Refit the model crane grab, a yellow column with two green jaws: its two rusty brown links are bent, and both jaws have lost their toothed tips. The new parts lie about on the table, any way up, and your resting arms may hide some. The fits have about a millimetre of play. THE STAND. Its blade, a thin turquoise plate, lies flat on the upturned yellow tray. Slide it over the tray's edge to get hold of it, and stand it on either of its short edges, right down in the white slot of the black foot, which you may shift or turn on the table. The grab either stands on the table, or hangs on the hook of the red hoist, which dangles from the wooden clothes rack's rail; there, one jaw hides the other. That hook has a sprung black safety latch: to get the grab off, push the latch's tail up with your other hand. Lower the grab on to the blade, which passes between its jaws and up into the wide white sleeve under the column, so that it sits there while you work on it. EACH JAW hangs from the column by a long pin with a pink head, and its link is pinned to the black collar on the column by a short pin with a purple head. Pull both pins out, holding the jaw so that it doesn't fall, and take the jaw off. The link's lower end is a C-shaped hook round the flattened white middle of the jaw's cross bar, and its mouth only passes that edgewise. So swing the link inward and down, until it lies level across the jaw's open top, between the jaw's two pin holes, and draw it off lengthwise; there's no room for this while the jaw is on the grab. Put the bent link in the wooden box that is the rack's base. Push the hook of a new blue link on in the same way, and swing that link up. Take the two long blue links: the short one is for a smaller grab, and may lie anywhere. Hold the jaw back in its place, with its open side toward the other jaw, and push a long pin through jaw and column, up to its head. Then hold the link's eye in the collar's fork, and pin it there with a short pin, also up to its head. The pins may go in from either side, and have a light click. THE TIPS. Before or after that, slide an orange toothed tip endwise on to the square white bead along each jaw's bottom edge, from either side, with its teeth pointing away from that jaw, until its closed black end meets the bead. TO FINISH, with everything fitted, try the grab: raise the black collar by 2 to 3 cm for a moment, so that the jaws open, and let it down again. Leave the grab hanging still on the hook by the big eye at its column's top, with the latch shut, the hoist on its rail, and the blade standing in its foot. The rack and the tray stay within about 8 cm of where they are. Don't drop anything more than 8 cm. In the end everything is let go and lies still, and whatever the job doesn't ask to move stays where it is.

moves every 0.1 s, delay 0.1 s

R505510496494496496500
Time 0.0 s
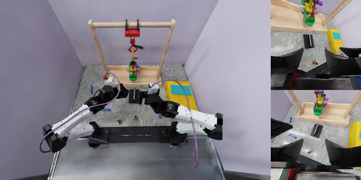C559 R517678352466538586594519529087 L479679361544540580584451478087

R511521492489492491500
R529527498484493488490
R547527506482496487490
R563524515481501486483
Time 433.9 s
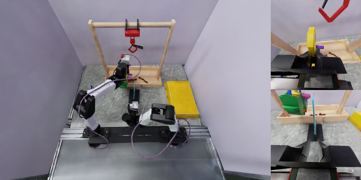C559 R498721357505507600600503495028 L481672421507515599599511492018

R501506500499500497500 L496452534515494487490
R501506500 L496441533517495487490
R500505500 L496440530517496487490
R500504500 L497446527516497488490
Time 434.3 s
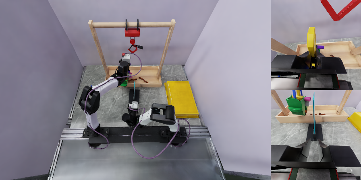C559 R498721357505507600600500495028 L480675429502514599599510496018

R499503500 L499453524514498489490
R500502500 L500458522512499490490
L501458520512500491490
L501457519512500491490
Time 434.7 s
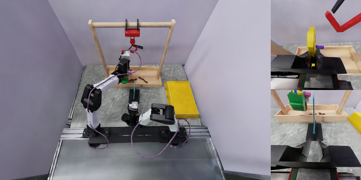C559 R498722357505508600600499495028 L480673435500512599600509499018

L501456517512501491490
L502455517512501491490
L502457513511501491490
L502458510511501492490
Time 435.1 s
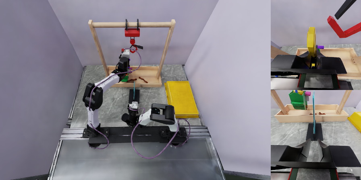C559 R498722357505508600600500495028 L479672439499510599600508500018

L502459507510502492490
L502459505510502492490
L502459505510502492490
L501458506511501492490
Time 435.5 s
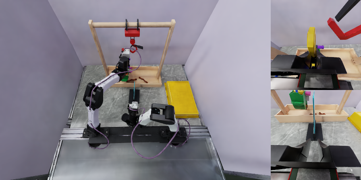C559 R498722357505508600600500495028 L479672440500511599600508499018

L501460505511501492490
L501467504509501493490
L501478501507500494490
L501487499504500496490
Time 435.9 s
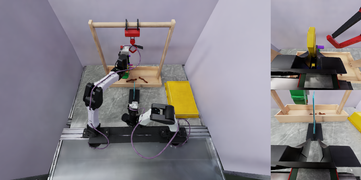C559 R498722357505508600600500495028 L479665442500504600600504500018

L501493498502500498490
L501494498
L501494498
L501494498
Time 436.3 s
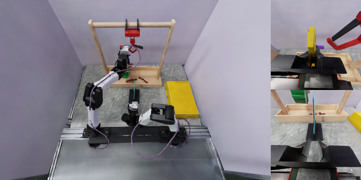C559 R498722357505508600600500495028 L479664442500503600600502500018

L502495498501500499490
L503496497499499499490
L505495497
L506493497499498499490
L508493498
L511494498
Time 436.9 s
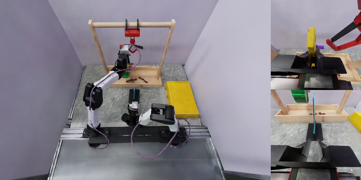C559 R498722357505508600600500495028 L480662442500503600600501500018

L513499499
L513504501
L514511502497498501490
L514517504496498502490
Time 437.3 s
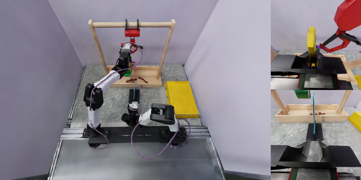C559 R498722357505508600600500495028 L484656440500500600600499500018

L515523505496498502490
L515527505495498502490
L515528504495498502490
L515527504496499502490
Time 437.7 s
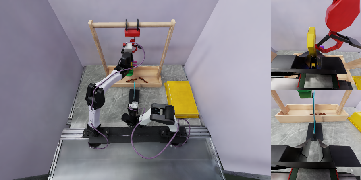C559 R498722357505508600600500495028 L487656440500500600600498500018

L514525504497499502490
L512524504497499502490
L511523504498498501490
L510522505
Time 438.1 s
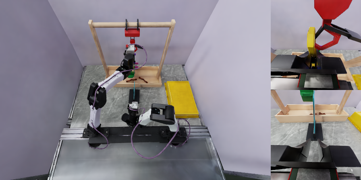C559 R498722357505508600600500495028 L491661440500502600600499500018

L511523504
L513525504
L514526503
L513527502
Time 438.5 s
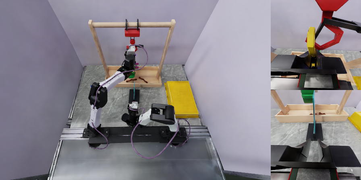C559 R498722357505508600600500495028 L492663441498501600600499502018

L512527502498501502490
L511529502497501502490
L511532502496501503490
L511534501496501503490
